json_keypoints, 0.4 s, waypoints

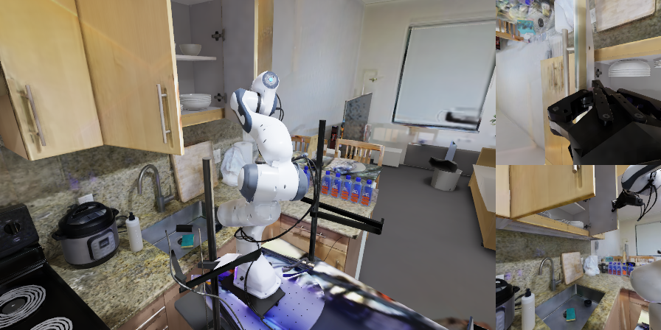R 277 -294 751, 81 -51 -29, 54 84 2, 0. Camera -667 680 883, 66 -67 -34, -71 -70 0
{"arm": {"points": [180.2, -233.0, 786.0, 271.9, -302.9, 751.0, 282.6, -286.1, 751.3]}}

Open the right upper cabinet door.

{"arm": {"points": [169.8, -284.4, 797.4, 253.7, -356.0, 749.1, 265.2, -339.6, 749.1]}}
